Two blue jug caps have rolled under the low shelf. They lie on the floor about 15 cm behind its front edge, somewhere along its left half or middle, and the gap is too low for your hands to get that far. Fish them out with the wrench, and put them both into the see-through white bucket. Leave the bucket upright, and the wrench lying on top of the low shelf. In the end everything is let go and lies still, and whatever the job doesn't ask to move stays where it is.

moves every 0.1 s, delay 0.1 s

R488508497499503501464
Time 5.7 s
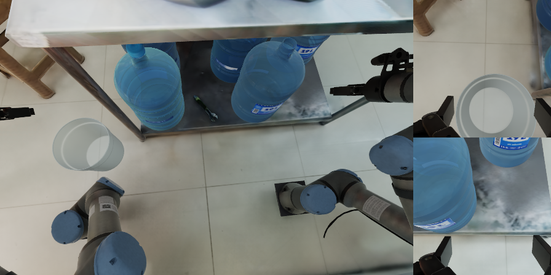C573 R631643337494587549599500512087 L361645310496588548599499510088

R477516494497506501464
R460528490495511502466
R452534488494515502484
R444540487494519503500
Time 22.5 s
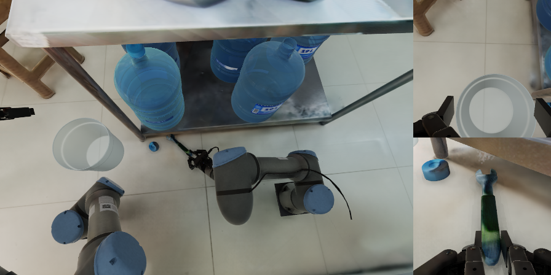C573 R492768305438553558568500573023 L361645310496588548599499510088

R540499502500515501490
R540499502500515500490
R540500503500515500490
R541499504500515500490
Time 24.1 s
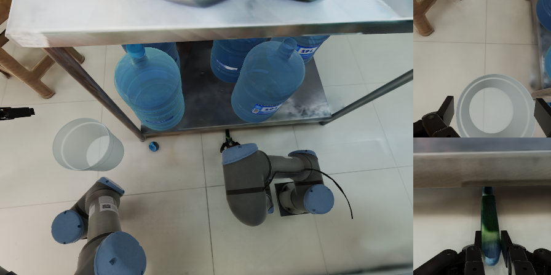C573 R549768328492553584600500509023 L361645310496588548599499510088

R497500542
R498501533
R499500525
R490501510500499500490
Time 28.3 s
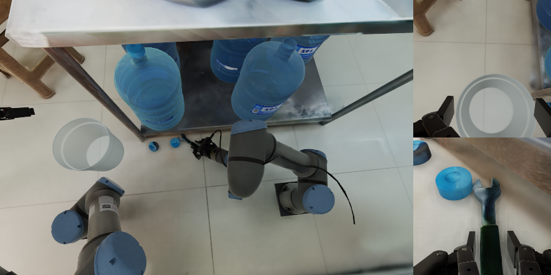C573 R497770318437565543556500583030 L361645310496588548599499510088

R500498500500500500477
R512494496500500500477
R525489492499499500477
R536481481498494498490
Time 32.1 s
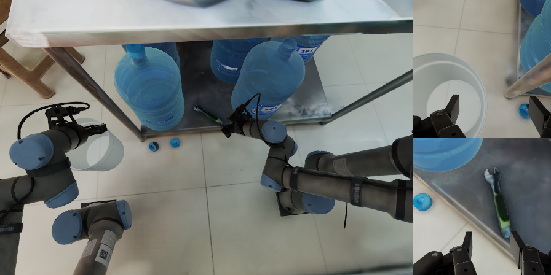C573 R536710329457581540569500573045 L403680310490586551598500519077

R502492494 L555552498501497500500
L555553500500497500500
L555554500500497500500
L554555501500497500500
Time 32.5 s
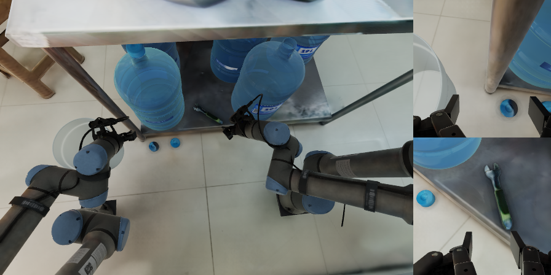C573 R537707326459582540570501571045 L424699310489585552598500522077

L553555502500496500500
L551556505499496500500
L550556508499496500500
L548557512499496500500
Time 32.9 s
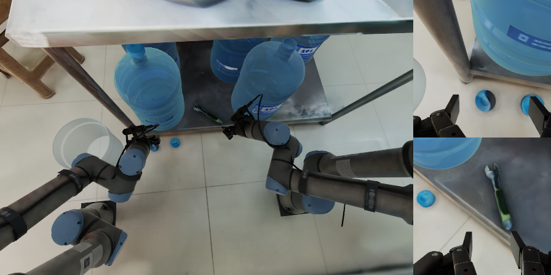C573 R537707326459582540570501571045 L443720311486585550596500526077

L547557514499496500500
L544558516498495500500
L542558517498495500500
L534554515499496499500
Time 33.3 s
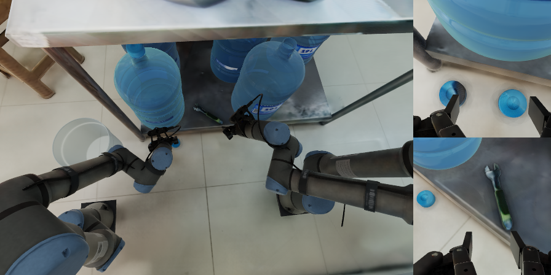C573 R537707326459582540570501571045 L460741316483586548595500532077

L528549512500497499500
L517539507
L511533504
L504518501
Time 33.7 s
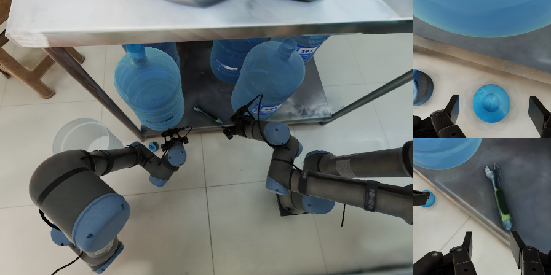C573 R537707326459582540570501571045 L470758320483587547594500535077

L502508501
hold
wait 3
L498510501
L495521502
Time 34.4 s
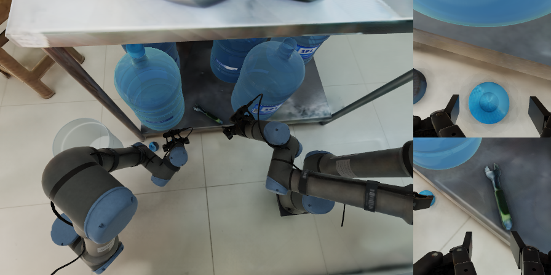C573 R537707326459582540570501571045 L470761320483586547594500535077

L495526501
L497523500
L499515499
L500509500
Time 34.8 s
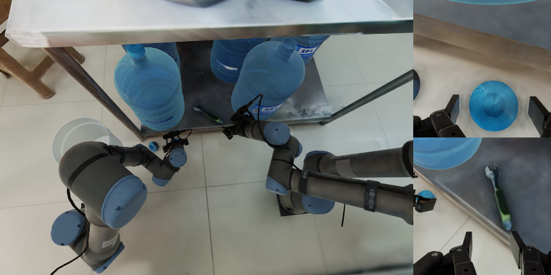C573 R537707326459582540570501571045 L469769321482586547594500535077

L500502500499500500460
L500500500499500500460
L500499500499500500460
L501498500500500500460
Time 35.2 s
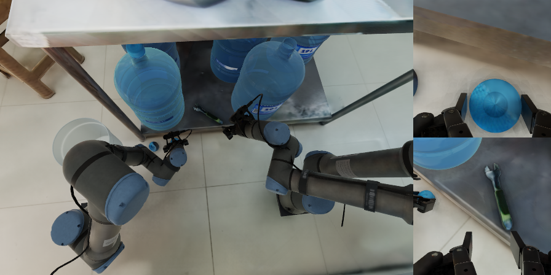C573 R537707326459582540570501571045 L469771321482587546594500535059

L501498500500500500460
L501498500501500500460
L500499501501500500460
hold
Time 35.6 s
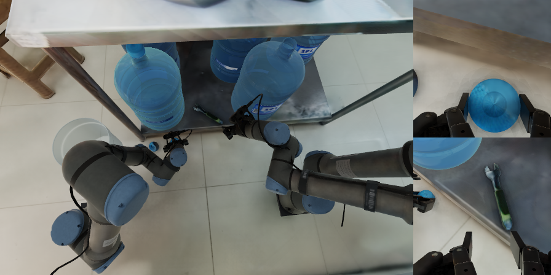C573 R537707326459582540570501571045 L469770321482587547594500535057

hold
L500502499
hold
hold
hold
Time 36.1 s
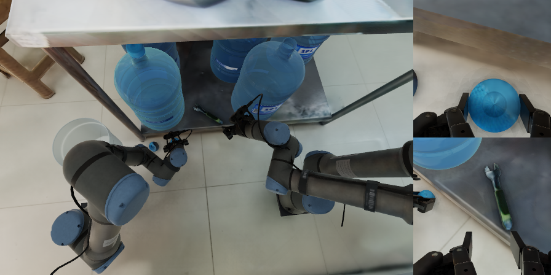C573 R537707326459582540570501571045 L469771321482587547594500535057

hold
L498483498499499500490
L496467496
L487447487497497498490
L480441480496495496490
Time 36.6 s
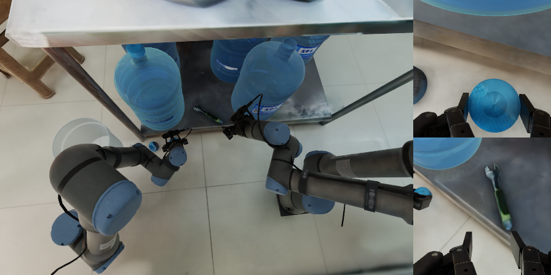C573 R537707326459582540570501571045 L468763320482587545593501536057

L470437471494491495490
L465441467494490494490
L459444466493489494490
L457446468493489493490
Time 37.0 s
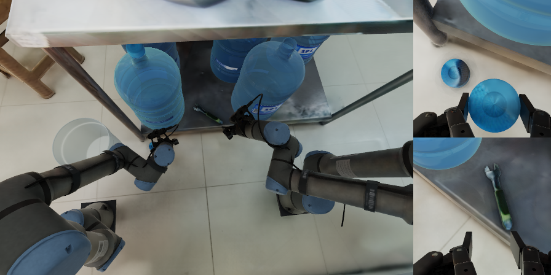C573 R537707326459582540570501571045 L457741309483591537589498546057

L454447470492488493490
L451449472492488492490
L448450478491488491490
L445451482490488490490
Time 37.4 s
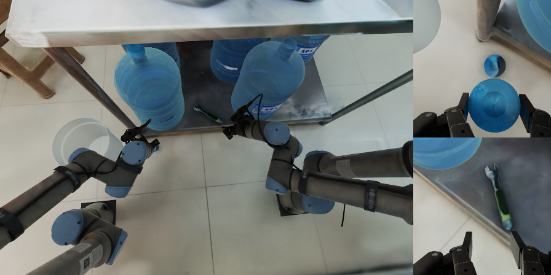C573 R537707326459582540570501571045 L440722298487596524581496559057

L441455492488488490490
L438458500487488489490
L434471513485490488490
L433481520484491487490
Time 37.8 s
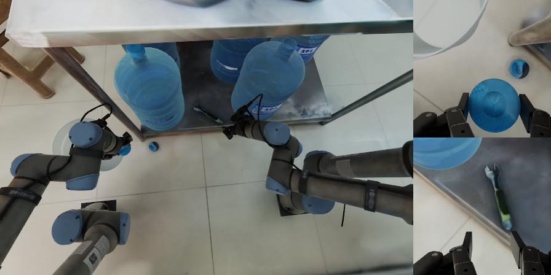C573 R537707326459582540570501571045 L417706296498600507570497571057

L430494519486494489490
L429499512489496491490
L434503503494498494490
L440503499497499496490
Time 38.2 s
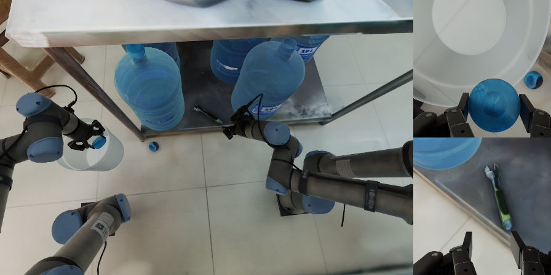C573 R537707326459582540570501571045 L392704301511599491564500577057

L453503495
L461502494
L479501496
L492501498
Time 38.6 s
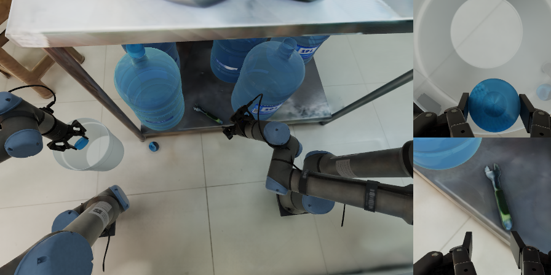C573 R537707326459582540570501571045 L375705300513599489564500577057

hold
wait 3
L501517498
L503534497
L505555495
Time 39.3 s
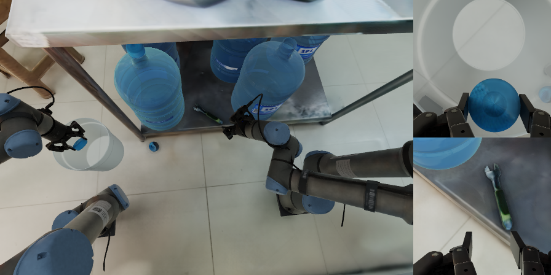C573 R537707326459582540570501571045 L374708299513599489564500577057

L506563495
L507569494
L507570494
L507568494
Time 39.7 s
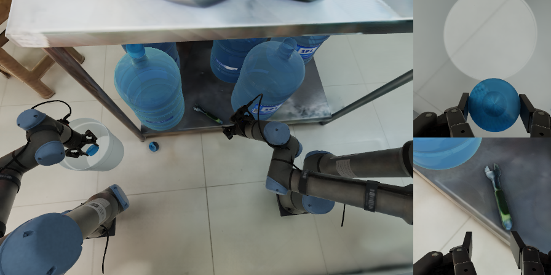C573 R537707326459582540570501571045 L376731298513599489564500577057

L506565494
L505555495
L505548496
L504536497
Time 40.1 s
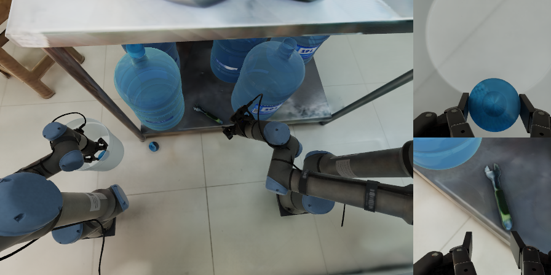C573 R537707326459582540570501571045 L378754296513599489564500577057

L504529497
L502515498499500500514
L501506499499500500513
L499500500500500500513
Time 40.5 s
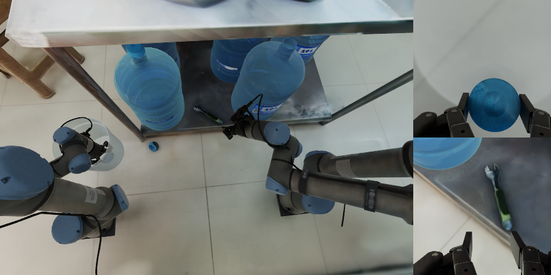C573 R537707326459582540570501571045 L379763295513598489564500577059

L499500501500500500509
hold
hold
hold
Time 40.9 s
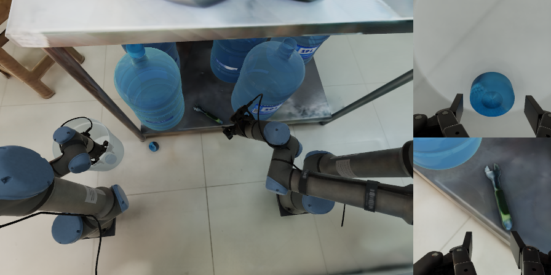C573 R537707326459582540570501571045 L379763295513598488564500577070

hold
L498485502
L497471503
L494448505
L493437506
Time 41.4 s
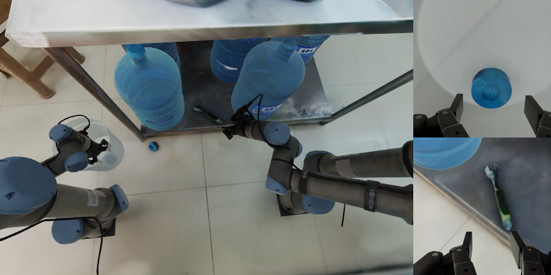C573 R537707326459582540570501571045 L378757295514598488564501577070

L492426507
L492426506
L492425506
L493425506
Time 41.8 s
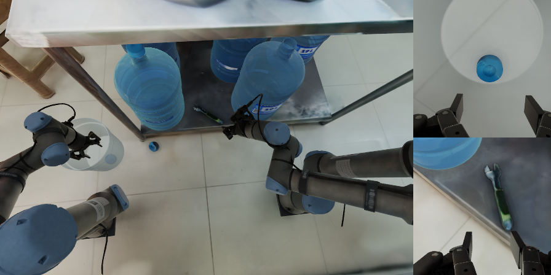C573 R537707326459582540570501571045 L376731297514598488564500577070

L499428505502500501500
L504432504502501503500
L518447501505504505500
L529459498506506508500
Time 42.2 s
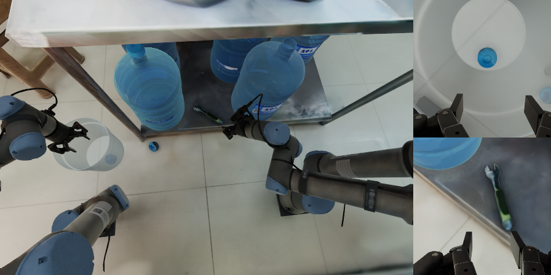C573 R537707326459582540570501571045 L376705299511599490564500577070

L549480494511509511508
L561493493513511513508
L568513494516513514508
L567524496516513513500
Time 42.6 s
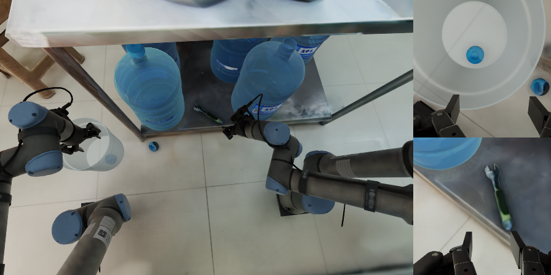C573 R537707326459582540570501571045 L394698298497600504573500568077

L563539501515513511500
L558545506514513510500
L550554513512512508500
L545557517511511507500
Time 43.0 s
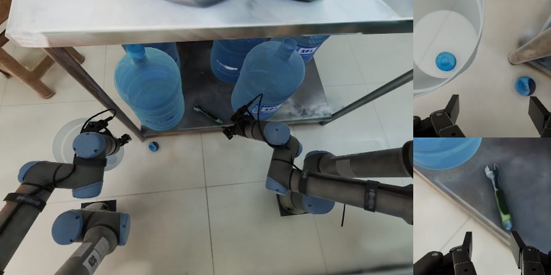C573 R537707326459582540570501571045 L416712299485596525583499555078

L538561521509510506500
L535563521509510505500
L528564522507509504500
L525564522506508504500
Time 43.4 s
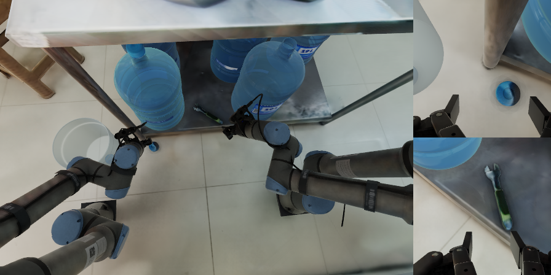C573 R537707326459582540570501571045 L431734307482590539590499544078

L518558519504506503500
L515552515504505502500
L508541509502503501500
L505534505
